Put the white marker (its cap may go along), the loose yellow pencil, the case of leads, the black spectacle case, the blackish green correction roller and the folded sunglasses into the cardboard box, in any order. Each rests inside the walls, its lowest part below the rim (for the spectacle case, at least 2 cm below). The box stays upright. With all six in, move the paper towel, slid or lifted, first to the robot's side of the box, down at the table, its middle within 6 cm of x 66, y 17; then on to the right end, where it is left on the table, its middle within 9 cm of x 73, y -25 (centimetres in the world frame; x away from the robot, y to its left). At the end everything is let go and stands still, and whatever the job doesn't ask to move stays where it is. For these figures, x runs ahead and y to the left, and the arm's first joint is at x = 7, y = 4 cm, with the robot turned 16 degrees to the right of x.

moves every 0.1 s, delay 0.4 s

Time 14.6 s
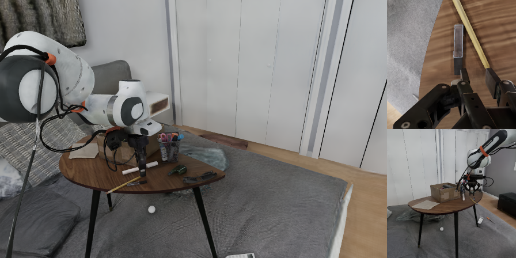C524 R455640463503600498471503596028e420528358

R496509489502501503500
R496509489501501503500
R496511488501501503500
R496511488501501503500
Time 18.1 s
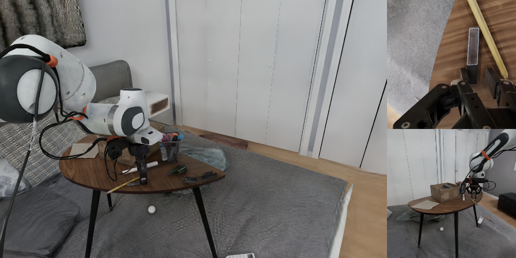C524 R455645459502600498473502596028e420528358

R496502495
R496502495
R496502495
R497502496
R498502497
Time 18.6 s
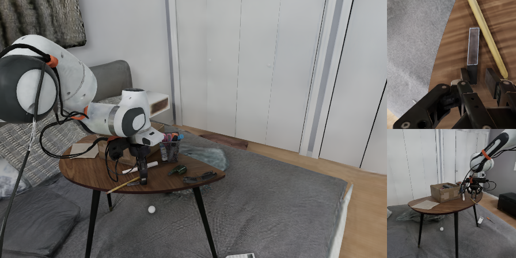C524 R456645459500600500472500596028e420527357

R498502497
R498502498
R498502498
R498502498
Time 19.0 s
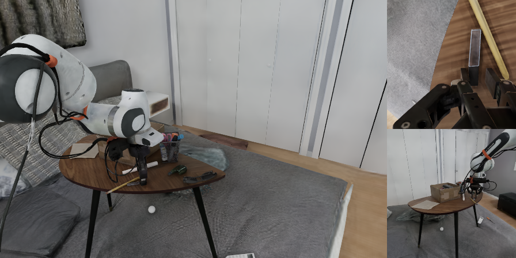C524 R455646459500600500472500596028e420527357

R498502498
R498502498
R498502498
R499502498
R499502498
R499502498
R499502498
R499503498
R499503498
R499503498499500500471
R499503498499500500471
R499503498499500500475
R500503499499500500486
R500503500499500500488
R500503500499500500488
R500503500499500500488
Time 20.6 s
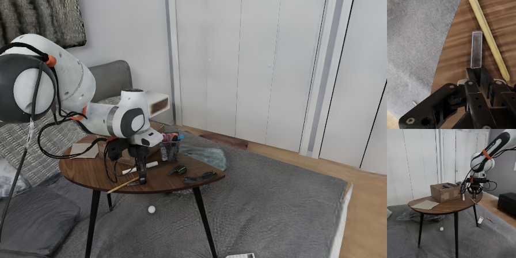C524 R455645458500600500472500596013e420527356

R500503500
R500503500
R500503500
R500503500
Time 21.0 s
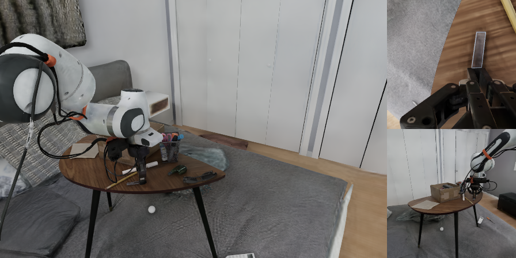C524 R455645458500600500472500596011e420527356

R501495500
R502486501
R503476501
R503465501
R503451507
R503440512
R500437520502499498490
R497439525503497496490
R490441537504495494490
R485443547504493492490
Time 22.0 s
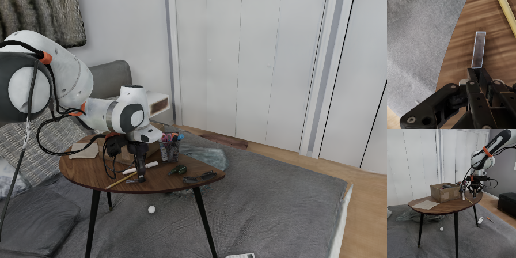C524 R454640457499600498471502596011e419526354

R484450550503492490490
R486459551503493490490
R490467551503494490490
R492474552503495490490
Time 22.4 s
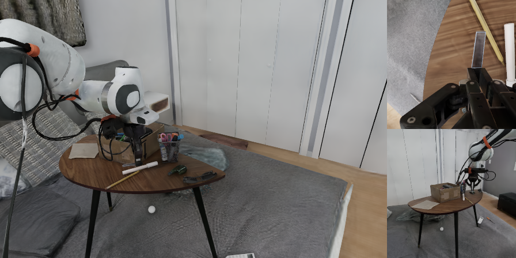C524 R451626463500600502468499595011e417525352

R492477553503495489490
R491478553503496489490
R490479554503496489490
R489480555503496490490
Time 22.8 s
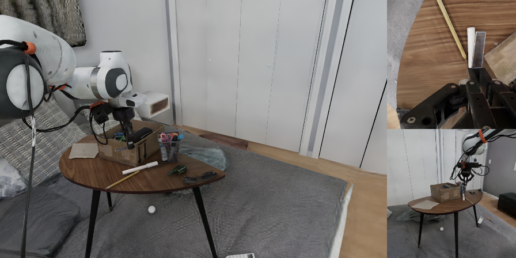C524 R443616475506600506458497591011e415526356

R489481555503496490490
R489484555503497490490
R489487556503497490490
R489489556504498491490
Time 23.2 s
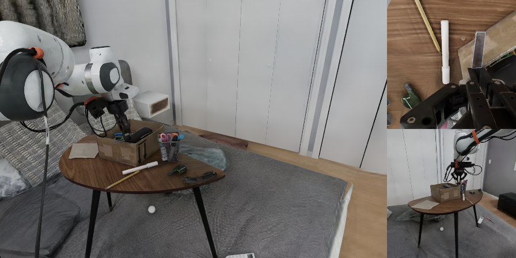C524 R437613488512599510450498587012e414530363

R490496555503499492490
R491503554503501493490
R492506551503502494490
R497502541502503495490
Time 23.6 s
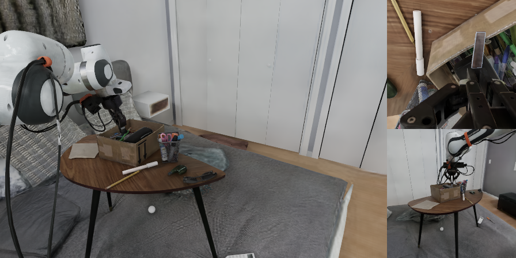C524 R431612500517598513444499583012e413536372

R502504532502503495490
R505504525502503495490
R506505520502503495490
R506504517503504495490
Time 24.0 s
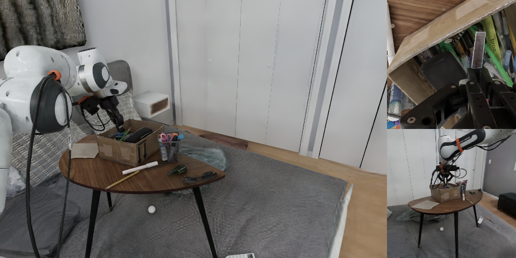C524 R425617512519597515441499581012e411545381

R505501516503504495490
R505498516503503495490
R505495517504503494490
R506495517504503494490
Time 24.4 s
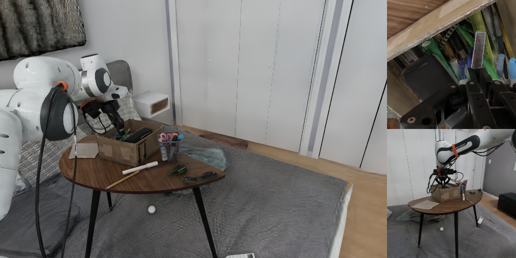C524 R424623517519597514441500581012e411551387

R506495516504503494490
R506495516504502495490
R506493516505502495490
R506490516505502495490
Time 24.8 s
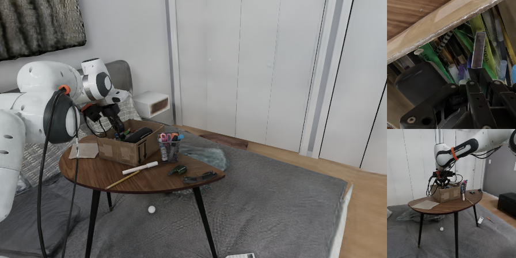C524 R424627517519597513442501581012e411554388

R507488515505502495490
R507487514505503495490
R507488514505503495490
R507488514505502495490
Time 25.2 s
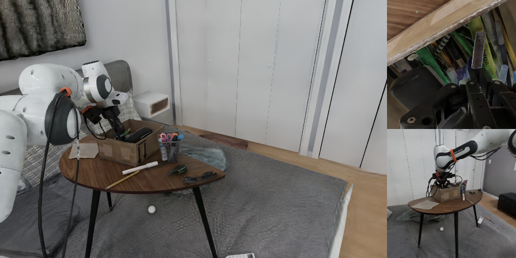C524 R424629518519597513442501581012e411555389

R505490512504502496490
R503493508502501497490
R501496505
R501499502
hold
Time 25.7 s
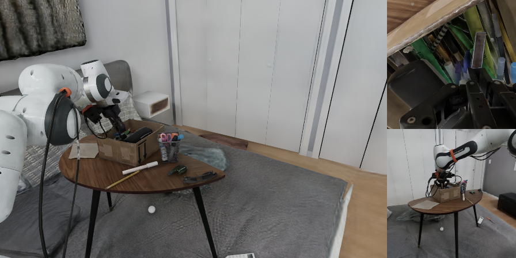C524 R425628520522596515443500582012e411555390

R501501497
R501500497
R500499496
R500499496
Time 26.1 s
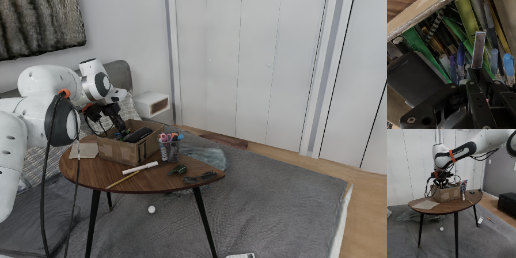C524 R425626522524596517443499582012e410557390

R500500496
R499499497
R499499498
R499499498
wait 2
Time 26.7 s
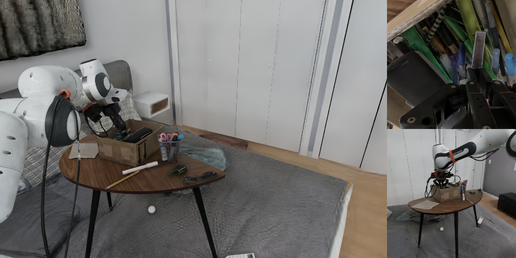C524 R425627522524596516444500583012e410557391

R499499499500500500514
R499499499500500500514
R499497499500500500513
R499495499
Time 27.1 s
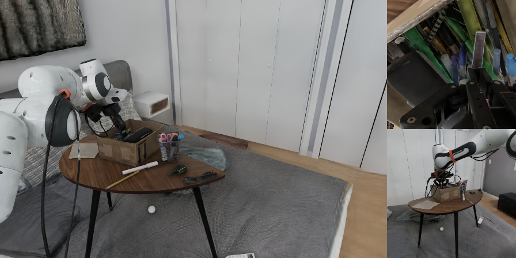C524 R425627522524596516444500583012e410557391

R495483493
R491471487
R489463469499498501500
R490460452498497502500
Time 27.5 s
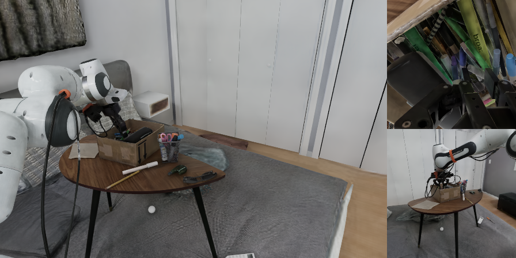C524 R425626522524596516444500583025e410557390

R495472440496495504500
R500484434495494505500
R503494434495493506500
R505504437495492507500
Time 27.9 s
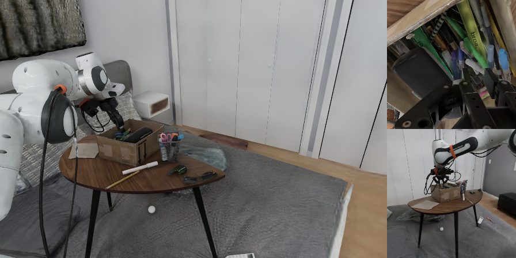C524 R423619520524596517443500582025e409552387

R505508440497492508500
R506511443498491508500
R506515446498491508500
R507519448498491508500
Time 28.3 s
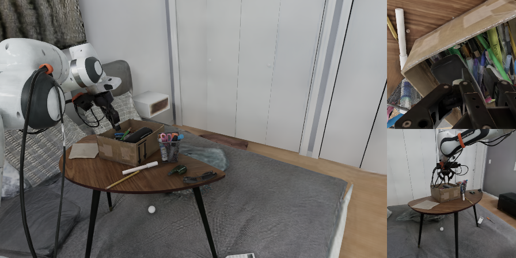C524 R423611504522597512440503580025e410539375

R506521451499492508500
R507526456499493507500
R507530459500493507500
R507532463500493507500
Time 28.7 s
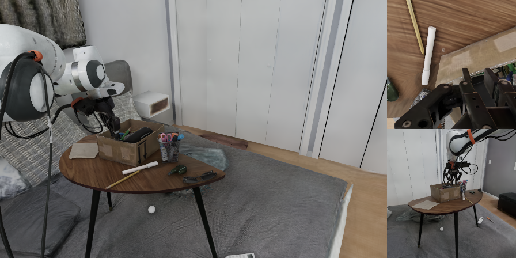C524 R426614488516598508434505575025e412530364

R508536468501494506500
R508538472502496505500
R507536477503497504500
R505526484503498504500
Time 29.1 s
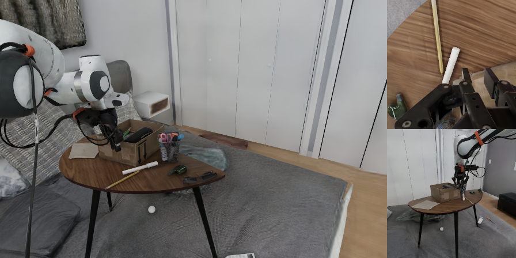C524 R429622475510599503428505570025e413526357

R504522488504499503500
R504518492504500503500
R504517494505500503500
R504515496504500503500
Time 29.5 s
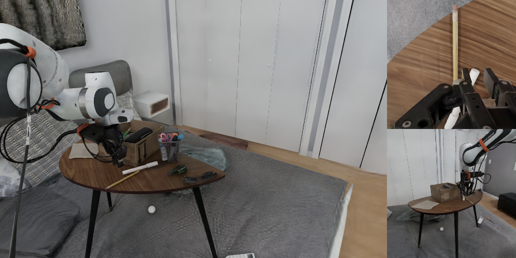C524 R432634467507600501425505566025e414525355

R504513497504500503500
R504510499504500502500
R504510501504500502500
R504509501504500502500
